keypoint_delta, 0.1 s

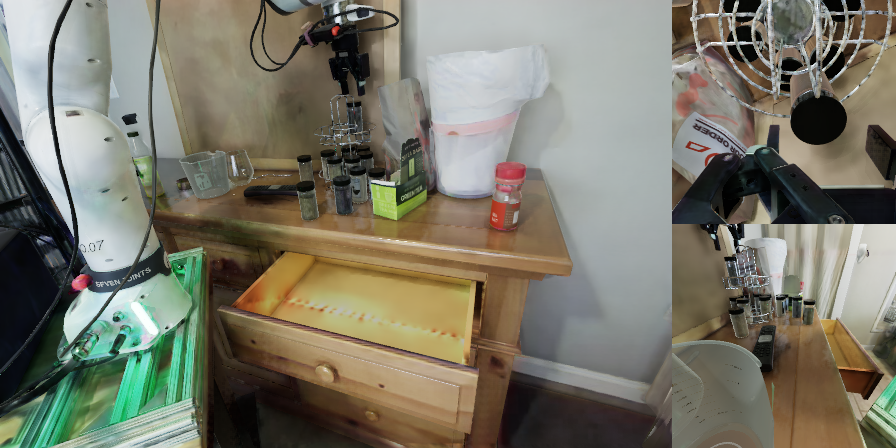R 41 94 1002, 10 99 8, -61 0 79, 65. Camera 352, -5 45 89, 99 10 0

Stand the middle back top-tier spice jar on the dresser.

R506532505494501491489501498
